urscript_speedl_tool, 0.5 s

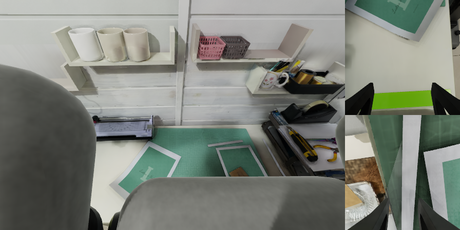R 317 626 91, 0 100 -1, 16 1 99, 29. L -370 387 234, 54 84 -2, -2 -1 -100, 60. Base. Camera 656, 0 71 70, 100 0 0

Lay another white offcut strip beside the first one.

speedl(in_tool([0.000, 0.006, 0.020, -0.01, 0.00, 0.02]), a=5) # right
rq_move(168) # right
speedl(in_tool([0.000, 0.000, 0.000, 0.00, 0.00, 0.00]), a=5) # left
rq_move(84) # left
set_base([0.000, 0.000, 0.000])
